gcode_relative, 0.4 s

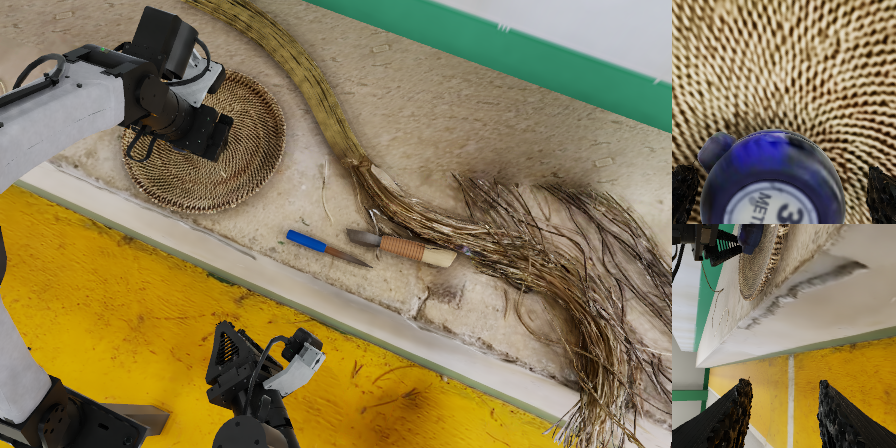R 187 161 47, 61 72 -33, 0 -42 -91, 36. L 431 351 24, 28 3 -96, 3 -100 -2, 87. Camera 153 2 749, 30 13 -94, 40 -92 0

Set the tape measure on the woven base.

T1 G91 G1 X0.0 Y0.0 Z0.0 A0.0 B0.0 C0.0 S36.0
T2 G91 G1 X-3.8 Y-39.9 Z49.1 A1.4 B0.2 C-9.7 S87.5
